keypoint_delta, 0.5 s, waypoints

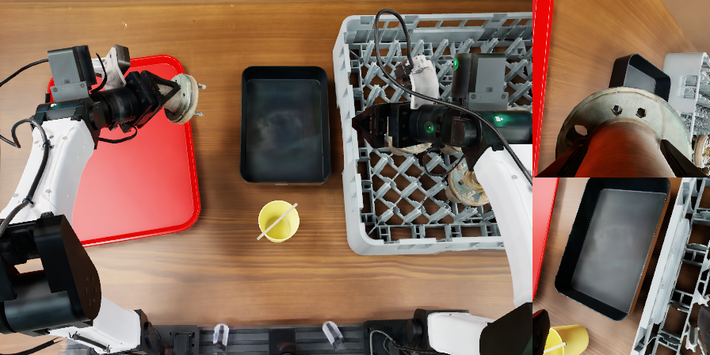R 192 692 321, -53 74 41, 85 42 33, 94. L -181 738 392, 58 62 53, 63 -75 19, 46. Camera 909, 0 95 30, 100 0 0

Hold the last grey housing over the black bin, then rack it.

R492518489472424508441491492 L556501485528462463598400486
